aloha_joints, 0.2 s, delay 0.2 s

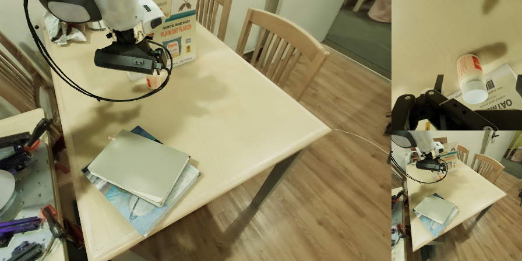R joints 42 6 -28 -143 51 155 -82, 495 136 118, 17 33 -93, -79 61 7, 89. Camera 358 -422 508, 31 54 -78, 87 -50 0
[0.732, 0.109, -0.495, -2.490, 0.882, 2.706, -1.424, 1.00]

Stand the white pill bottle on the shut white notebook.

[0.745, 0.188, -0.471, -2.392, 0.851, 2.664, -1.494, 1.00]
